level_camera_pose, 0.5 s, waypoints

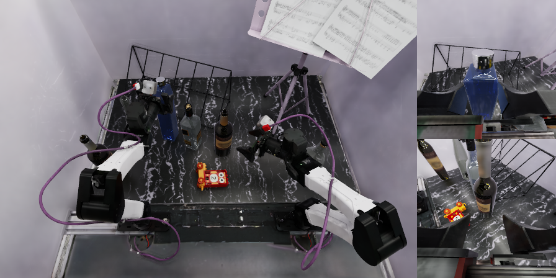R 123 762 441, -80 20 57, 58 1 82, 85. L -190 691 612, 29 -3 96, 96 -4 -29, 60. Camera 944, -2 86 51, 100 2 0
R531690360420520557558501582085 L453673403529497596596496471060

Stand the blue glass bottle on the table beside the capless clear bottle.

R531690360420520557558501581086 L451673393521483596598500479019
